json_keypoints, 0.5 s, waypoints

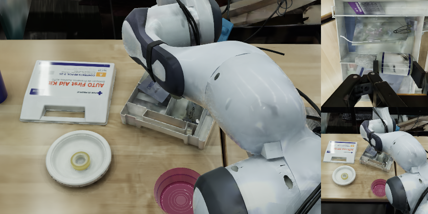R 649 -97 107, 4 -4 -100, -71 70 -6, 51. Camera -16 208 900, 60 -23 -77, -37 -93 -1
{"arm": {"points": [644.8, -92.0, 226.6, 674.3, -122.3, 108.7, 623.8, -72.0, 104.8]}}

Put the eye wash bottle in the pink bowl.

{"arm": {"points": [530.5, -47.7, 234.3, 540.4, -57.7, 114.1, 518.0, -35.4, 114.5]}}
